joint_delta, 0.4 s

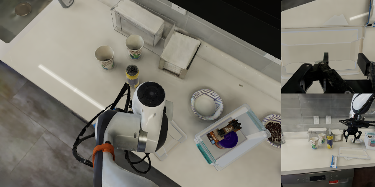R joints 19 -4 -2 -138 4 137 45, 467 150 142, 1 6 -100, 53 85 6, 56. Camera 298 95 959, 31 11 -94, 35 -94 1

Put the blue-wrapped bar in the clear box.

R530541538524474510582501
